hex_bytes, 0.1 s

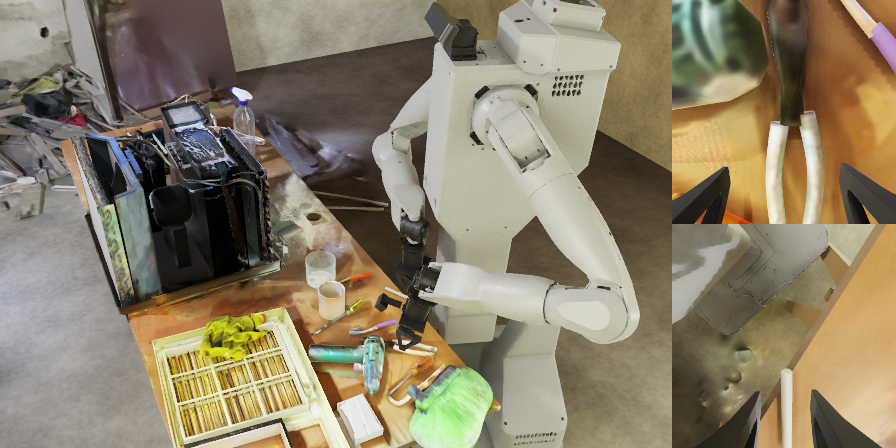R 218 1296 1565, 3 100 -2, -60 0 -80, 30. L 182 1296 1361, -23 97 6, 28 0 96, 67. Camera 1340, 0 56 83, 100 0 0

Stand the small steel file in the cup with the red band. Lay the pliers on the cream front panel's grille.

8018017FC7FF808813AB77F88008077F97FB800417
